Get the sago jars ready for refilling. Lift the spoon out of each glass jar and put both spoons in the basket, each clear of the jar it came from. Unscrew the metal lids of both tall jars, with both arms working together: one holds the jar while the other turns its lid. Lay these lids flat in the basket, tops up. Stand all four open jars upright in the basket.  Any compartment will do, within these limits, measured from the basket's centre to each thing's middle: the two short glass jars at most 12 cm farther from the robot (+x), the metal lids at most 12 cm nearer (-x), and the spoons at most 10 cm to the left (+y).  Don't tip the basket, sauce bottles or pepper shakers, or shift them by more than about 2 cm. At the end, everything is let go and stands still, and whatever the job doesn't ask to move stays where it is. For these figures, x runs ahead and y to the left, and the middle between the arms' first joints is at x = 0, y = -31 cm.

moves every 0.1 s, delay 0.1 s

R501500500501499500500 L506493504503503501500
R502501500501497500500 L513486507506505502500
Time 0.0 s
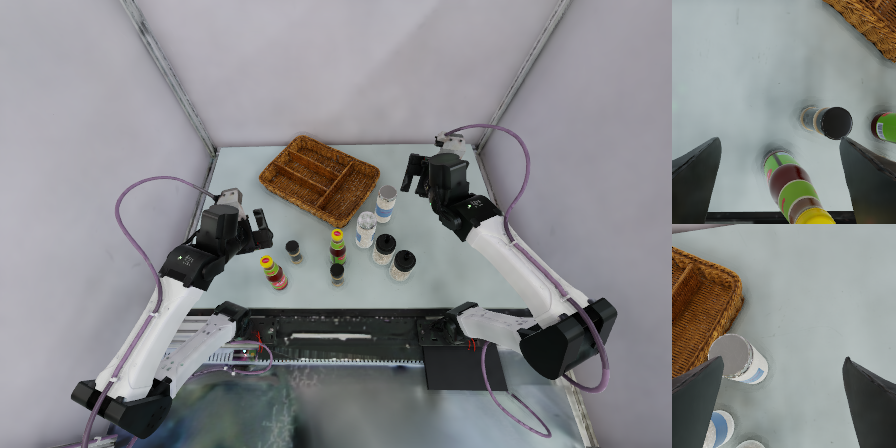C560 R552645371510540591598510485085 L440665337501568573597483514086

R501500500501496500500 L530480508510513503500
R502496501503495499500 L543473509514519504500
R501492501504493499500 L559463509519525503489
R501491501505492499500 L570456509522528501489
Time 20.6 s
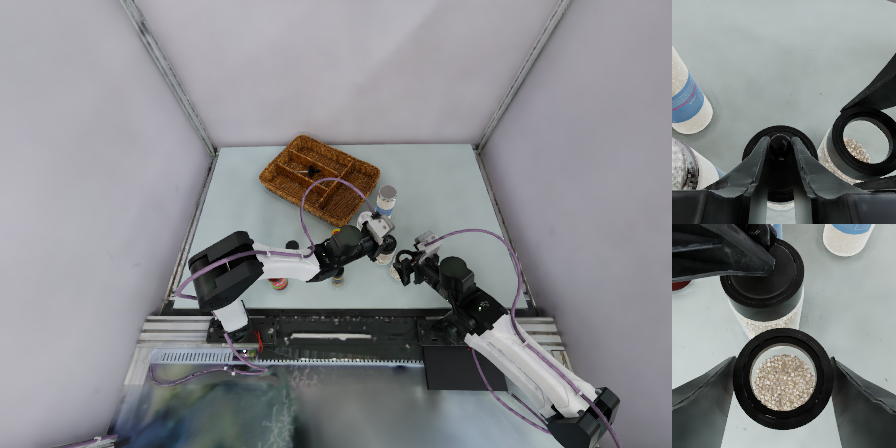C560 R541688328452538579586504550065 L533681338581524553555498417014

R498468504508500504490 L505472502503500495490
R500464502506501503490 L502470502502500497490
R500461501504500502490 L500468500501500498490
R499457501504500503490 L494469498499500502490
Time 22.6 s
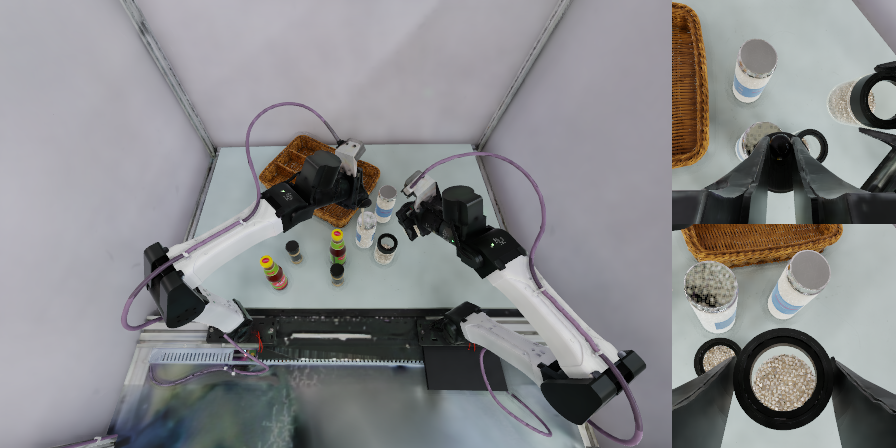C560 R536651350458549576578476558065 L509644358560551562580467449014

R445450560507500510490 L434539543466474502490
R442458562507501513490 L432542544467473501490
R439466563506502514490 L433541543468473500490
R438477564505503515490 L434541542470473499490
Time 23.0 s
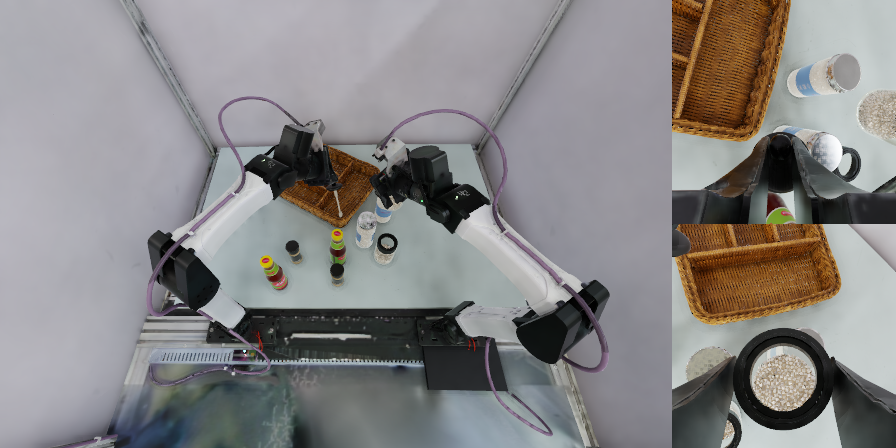C560 R522644366456548576578478559065 L491650376543565562589459482014

R436483565504503516490 L435542541471473499490
R436489564504503517490 L436545540473472499490
R436491563503503518490 L436548538474471500490
R437494560503502518490 L442552535476472500490
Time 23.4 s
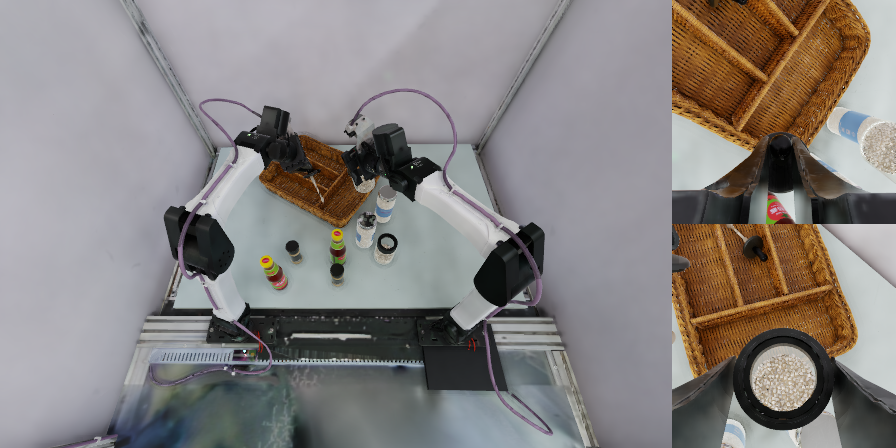C560 R503650390454547575581487558065 L469661399524579556587457523014

R438496557503502518490 L447554532477473500490
R441498552503501518490 L459560526479474499490
R444501547503501517490 L468564520481475499490
R454506541502501514490 L485571506482480499490
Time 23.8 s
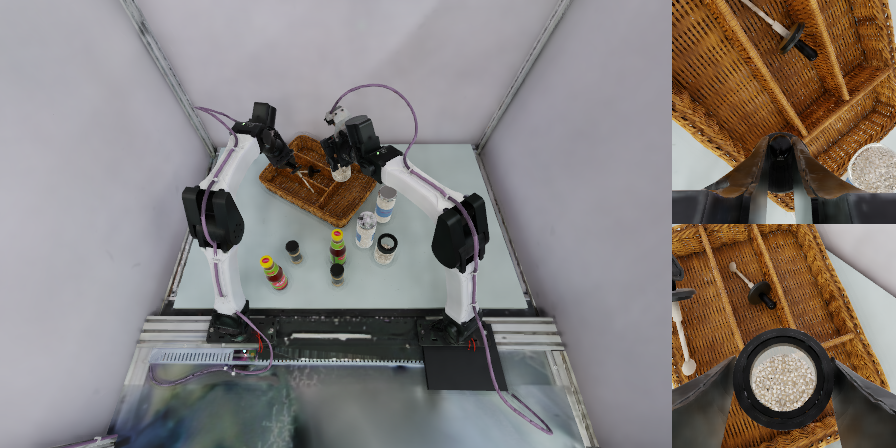C560 R490657407452544576583495555065 L457674413513586548579461548014

R463510537502501512490 L497574497483484499490
R476507523502501509490 L502559492488490499490
R487502512503501507490 L503547490492495500490
R492491504504500507490 L502533490494498501490
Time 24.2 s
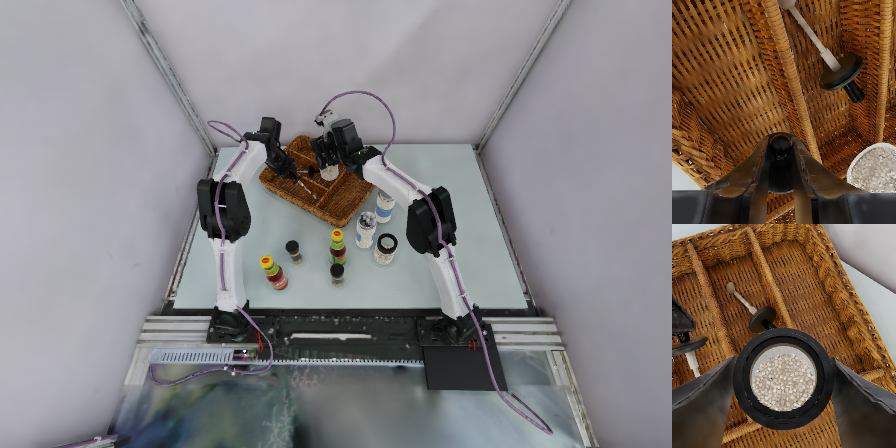C560 R482671418452546575584500554065 L455694415509592538569467564014

R493482503505500507490 L502523493496499501490
R494482502505500507490 L500519493496499501490
R494482501504500507490 L499518490495499502490
R494483500504500506490 L498518488494499502490
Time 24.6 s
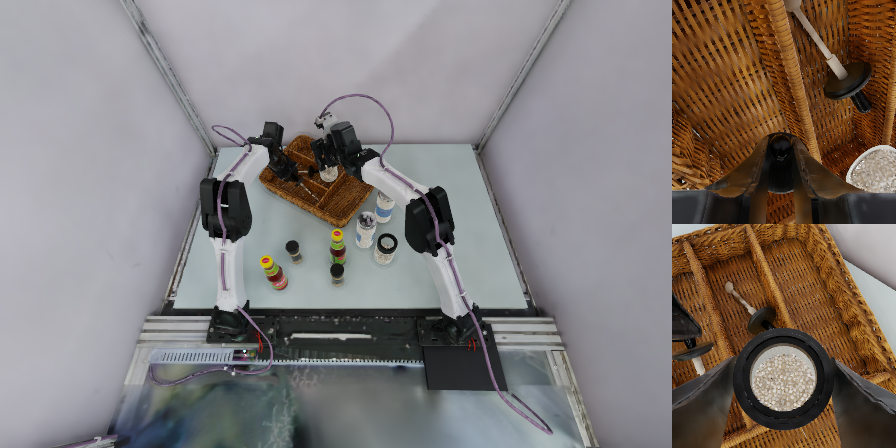C560 R481671418452544576584500554065 L456696417509591540569465564014

R494482499504500506490 L497518487494500502490
R494481499504500506490 L497518486494500502490
R495482500503500506490 L497518486494500502490
R496480500503500505490 L498515487494500502490
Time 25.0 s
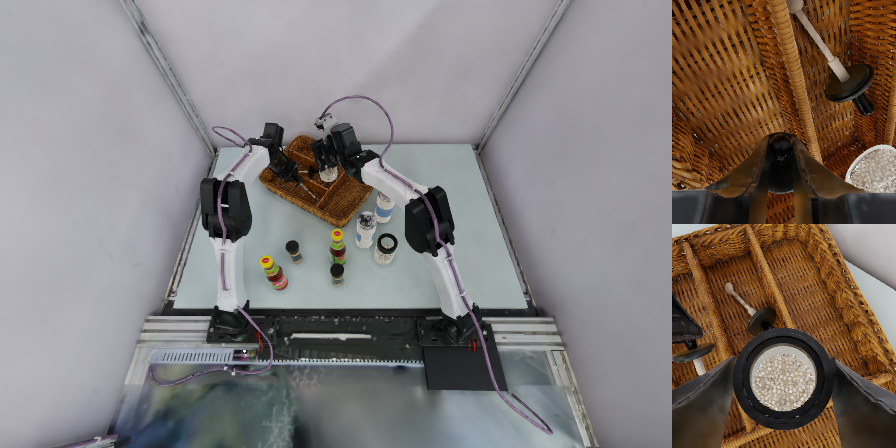C560 R481672418452544576585501553065 L455699415508592537569467565014

R496479500503500505490 L499507493497500501490
R497481499503499504490 L500503496
R498483499503499503490 L499502496
R499485498502499502490 L499502496
